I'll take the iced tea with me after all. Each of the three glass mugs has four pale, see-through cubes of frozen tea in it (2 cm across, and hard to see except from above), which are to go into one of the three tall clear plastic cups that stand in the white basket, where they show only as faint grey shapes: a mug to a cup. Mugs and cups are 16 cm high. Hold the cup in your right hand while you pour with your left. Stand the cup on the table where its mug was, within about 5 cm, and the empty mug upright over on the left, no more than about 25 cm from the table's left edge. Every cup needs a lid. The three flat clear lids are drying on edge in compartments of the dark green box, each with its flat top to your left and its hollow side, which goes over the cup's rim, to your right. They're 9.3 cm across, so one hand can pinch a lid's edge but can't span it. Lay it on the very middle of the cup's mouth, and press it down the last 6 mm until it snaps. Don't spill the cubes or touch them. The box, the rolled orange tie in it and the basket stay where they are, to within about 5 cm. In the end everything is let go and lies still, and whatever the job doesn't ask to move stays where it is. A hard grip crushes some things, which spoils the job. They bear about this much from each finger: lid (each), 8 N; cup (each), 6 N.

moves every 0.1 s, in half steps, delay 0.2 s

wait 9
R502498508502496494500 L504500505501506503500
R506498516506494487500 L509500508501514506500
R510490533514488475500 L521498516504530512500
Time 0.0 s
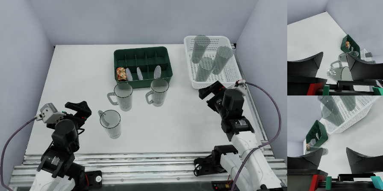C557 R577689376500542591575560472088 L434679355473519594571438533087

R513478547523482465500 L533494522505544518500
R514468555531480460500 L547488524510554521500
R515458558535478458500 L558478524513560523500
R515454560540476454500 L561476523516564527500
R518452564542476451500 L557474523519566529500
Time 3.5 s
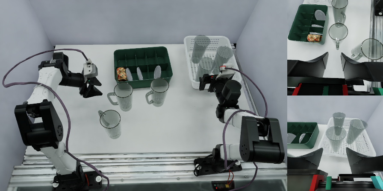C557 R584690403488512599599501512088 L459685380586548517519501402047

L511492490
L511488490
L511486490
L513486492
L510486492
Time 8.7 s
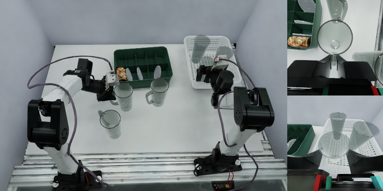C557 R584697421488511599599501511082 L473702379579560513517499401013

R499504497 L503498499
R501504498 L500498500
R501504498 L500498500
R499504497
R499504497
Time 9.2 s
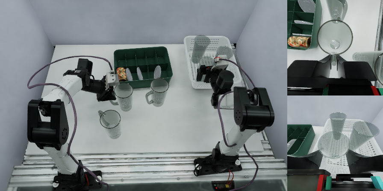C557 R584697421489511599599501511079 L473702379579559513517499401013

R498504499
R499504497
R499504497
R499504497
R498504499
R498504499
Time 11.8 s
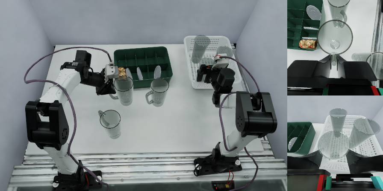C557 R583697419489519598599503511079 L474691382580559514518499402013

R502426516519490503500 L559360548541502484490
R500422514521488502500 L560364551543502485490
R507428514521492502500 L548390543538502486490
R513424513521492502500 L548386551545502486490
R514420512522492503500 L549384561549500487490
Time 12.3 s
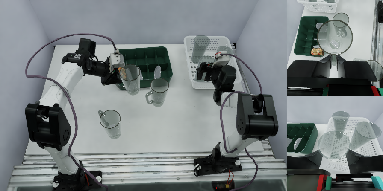C557 R582693419484518597599505516079 L483675386582554518517507402013

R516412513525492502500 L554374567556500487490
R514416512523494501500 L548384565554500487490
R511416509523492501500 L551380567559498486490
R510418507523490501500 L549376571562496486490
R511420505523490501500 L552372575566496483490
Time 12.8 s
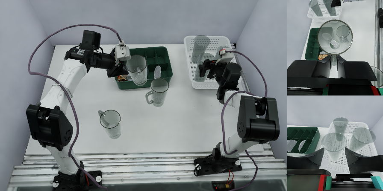C557 R583687420480515597598507519078 L490665390585548522515517403013

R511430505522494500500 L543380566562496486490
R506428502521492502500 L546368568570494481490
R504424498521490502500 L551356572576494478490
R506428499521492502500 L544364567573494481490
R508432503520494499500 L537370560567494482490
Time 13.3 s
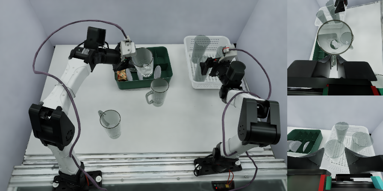C557 R583682419475511596597509524077 L497659395586542527516528405013

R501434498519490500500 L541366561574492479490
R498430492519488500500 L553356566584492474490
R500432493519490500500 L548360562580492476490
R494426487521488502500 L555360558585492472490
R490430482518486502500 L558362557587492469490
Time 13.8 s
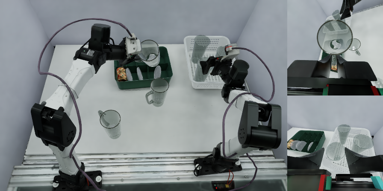C557 R581677417470508595595511529077 L504652400589533533517544412013

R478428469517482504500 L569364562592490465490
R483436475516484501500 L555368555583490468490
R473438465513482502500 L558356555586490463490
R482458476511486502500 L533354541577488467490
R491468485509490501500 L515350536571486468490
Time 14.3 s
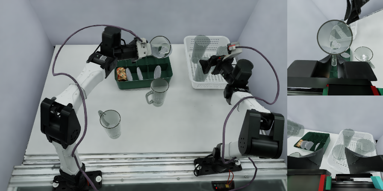C557 R578669412462503592592512538077 L516650405592519535517559421013

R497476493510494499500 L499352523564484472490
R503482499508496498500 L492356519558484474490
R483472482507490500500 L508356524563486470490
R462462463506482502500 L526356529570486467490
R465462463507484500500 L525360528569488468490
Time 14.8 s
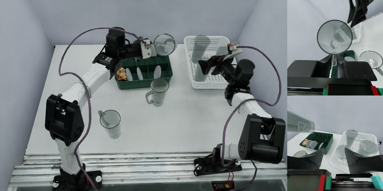C557 R575667410457503590590514542077 L520648408593512535519566427013

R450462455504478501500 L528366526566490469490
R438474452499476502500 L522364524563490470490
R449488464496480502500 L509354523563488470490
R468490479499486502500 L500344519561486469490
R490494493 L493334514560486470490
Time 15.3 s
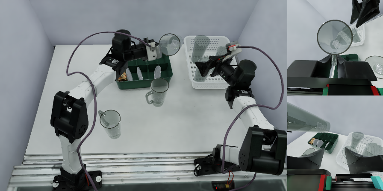C557 R569661403449501586585514550077 L526649410594506535521570432013

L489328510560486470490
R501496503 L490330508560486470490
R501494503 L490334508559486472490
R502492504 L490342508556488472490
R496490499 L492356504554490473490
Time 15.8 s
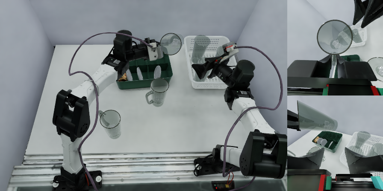C557 R564661400444503583582517555077 L527649412593504536522572434013

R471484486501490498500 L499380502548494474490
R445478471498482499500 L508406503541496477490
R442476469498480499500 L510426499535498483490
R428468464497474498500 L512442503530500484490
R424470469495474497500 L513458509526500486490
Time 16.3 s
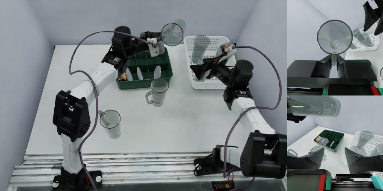C557 R560661398440504580579518559077 L528636414592492538529579446013

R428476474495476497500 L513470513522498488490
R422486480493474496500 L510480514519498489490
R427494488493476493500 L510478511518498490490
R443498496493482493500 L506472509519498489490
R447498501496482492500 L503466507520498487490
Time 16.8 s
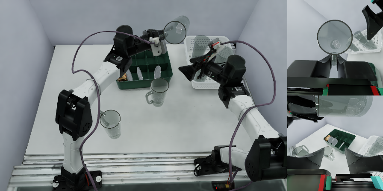C557 R546656393427506568568519571077 L530634414592489537530581449013

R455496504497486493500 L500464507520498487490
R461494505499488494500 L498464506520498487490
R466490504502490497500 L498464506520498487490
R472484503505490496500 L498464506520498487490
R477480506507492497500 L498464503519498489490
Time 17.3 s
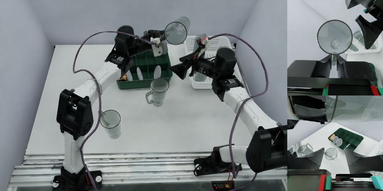C557 R537655393421510560561521577077 L531635414592490537530580449013

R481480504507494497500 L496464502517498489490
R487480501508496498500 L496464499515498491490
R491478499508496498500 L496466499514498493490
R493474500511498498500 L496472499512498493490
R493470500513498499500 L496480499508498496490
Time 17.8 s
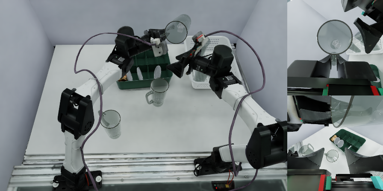C557 R533654394418510557558520579077 L532633415592486536532582452013

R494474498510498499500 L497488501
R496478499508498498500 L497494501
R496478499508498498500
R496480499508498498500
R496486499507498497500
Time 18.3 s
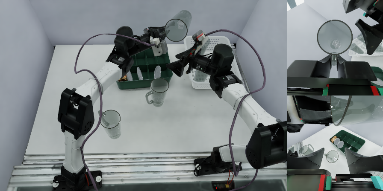C557 R532651394418508557557519580077 L531631415591482536534583456013

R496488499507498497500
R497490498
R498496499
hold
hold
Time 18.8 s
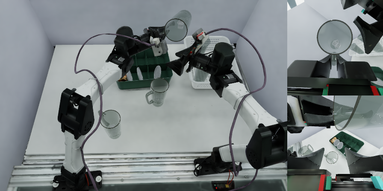C557 R532649394418507557557516581077 L531631415591482537534583456013

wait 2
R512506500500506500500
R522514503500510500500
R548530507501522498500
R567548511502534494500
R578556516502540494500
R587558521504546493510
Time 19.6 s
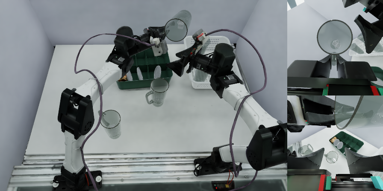C557 R533651393419507558558515580077 L531631415591482537534583456013

R590560523504548493510
R588558522504546493508
R593558523505548492500
R594556521507548493500
R590554516507546493500
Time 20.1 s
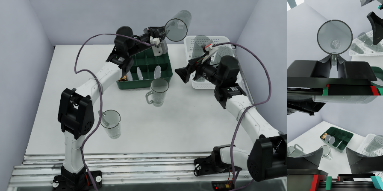C557 R546661395434511574575512565087 L531631415591482537534583456013

R593554515507546493500
R596552515509546494500
R589548513509542494500
R590550512509542494500
R590548512510540492500
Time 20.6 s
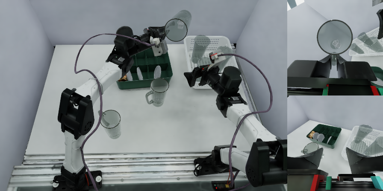C557 R558670397452513587588508548087 L531631415591482537534583456013

R589544510512538493500
R586546511509536494500
R577546510508532496500
R569544507508528496500
R560538503507524497500
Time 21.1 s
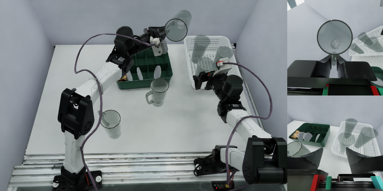C557 R573680399472512595596504528087 L531631415591482537534583456013

R552530501507520497500
R539518499506516499500
R535520497504516498500
R533522498501514498500
R534530496500514500500
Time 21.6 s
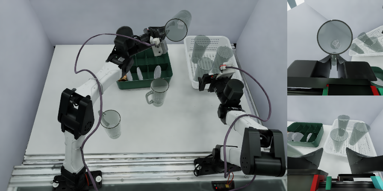C557 R580685400481511597598502519087 L531631415591482537534583456013

R532530495498514499500
R527526499500512500500
R526520505500512500500
R525520509500512500500
R524516506500512500500
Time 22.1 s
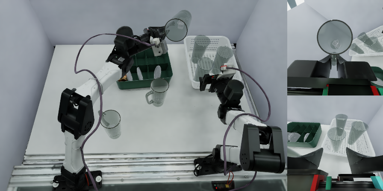C557 R582688401483512598599501517087 L531631415591482537534583456013

R524504504503510499500
R521496502504510501500
R521494502506508502500
R521494502506508502500
R519494500504508501500
R514498500504506501500
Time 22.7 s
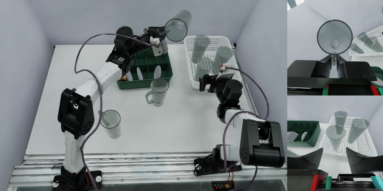C557 R583690402485513598599502515087 L531631415591482537534583456013

R508504498
R507506497
R503512495
R499512494
R499512494
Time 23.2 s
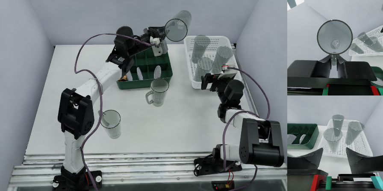C557 R585688403487510599599501513087 L531631415591482537534583456013

R499508497
R498506499
hold
hold
hold
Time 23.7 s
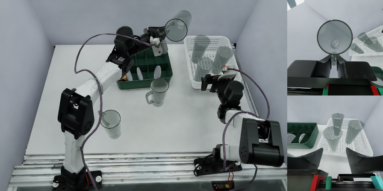C557 R585690402488511599599501512087 L531631415591482537534583456013

hold
R496504509
R493506517
R488512544
R483506566506502499500
R482492579510502499500
R483474577516500498500
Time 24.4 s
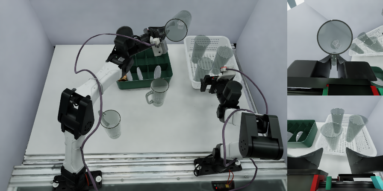C557 R585696404489516598599502511087 L531631415591482537534583456013

R489470564516500498500
R490472556513500499500
R488474547513500499500
R487476542511498498500
R487478537508498498500
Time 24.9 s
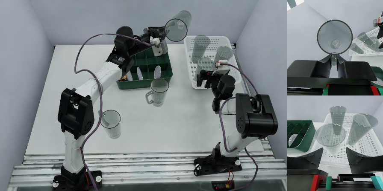C557 R584699414489515598599502510087 L531631415591482537534583456013

R489480536508498498500
R488482533506498499500
R486484532506498499500
R489486528
R487486523
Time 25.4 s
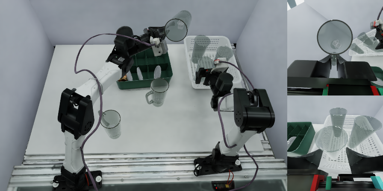C557 R583700419489514598599503510087 L531631415591482537534583456013

R490484519
R490484515
R490484515
R490484515
R490484515
R491486513
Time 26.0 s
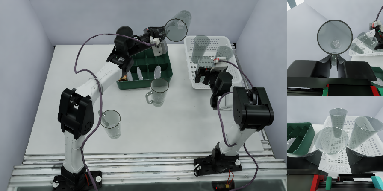C557 R583700420489513599599503510087 L531631415591482537534583456013

R495490508
hold
hold
hold
hold
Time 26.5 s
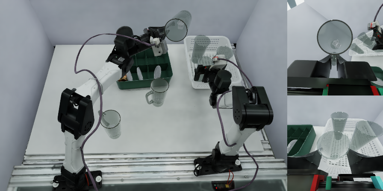C557 R582698422489511599599502511087 L531631415591482537534583456013

hold
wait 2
R500498500500500500495
R500498500500500500495
R500498500500500500495
R500498500500500500495
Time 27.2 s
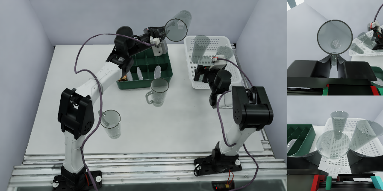C557 R582698422489512599599502511084 L531631415591482537534583456013

R500498500501500498495
R500498500503500499495
hold
hold
hold
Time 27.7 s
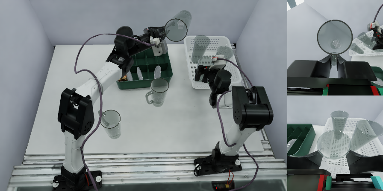C557 R582698422489512599599502511078 L531631415591482537534583456013

hold
hold
hold
hold
hold
R499504497
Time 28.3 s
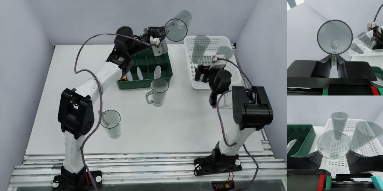C557 R582698422489511599599501511078 L531631415591482537534583456013

R499504497
R499506497
R499506497
R499506497
R499504497
R499504497
R499504497
R499504497
R499504497
R499504497
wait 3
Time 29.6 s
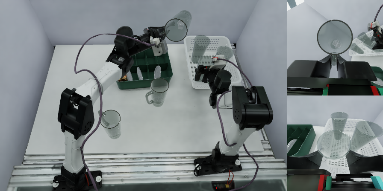C557 R582698422489511599599501511078 L531631415591482537534583456013

hold
R502484501 L503500499497500498490
R503468499 L503500499492500497490
R503442495498496503500 L503500499492500497490
R505414492498492506500 L503500499492500497490
R499390487501486510500 L503500499495500497490
R495384482500480514500
R493406481497478515500
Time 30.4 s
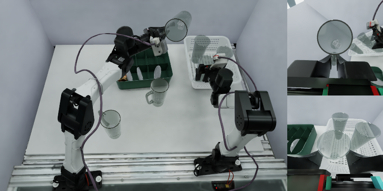C557 R581693420487513598599502513078 L531631415591482537534582455013

R482418476496476514500
R474420474496474514500
R470412473498474513500
R463402469504472512500 L503498499
R456400464505470511500
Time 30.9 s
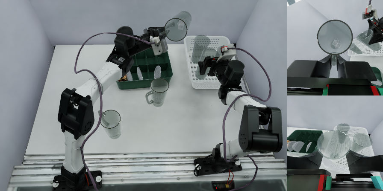C557 R579677416476511596597508524078 L531631415591482537535581453013

R459422468503474509500
R447432465499472509500
R434440462497468508500
R428442460496466509500
R417442455497462508500
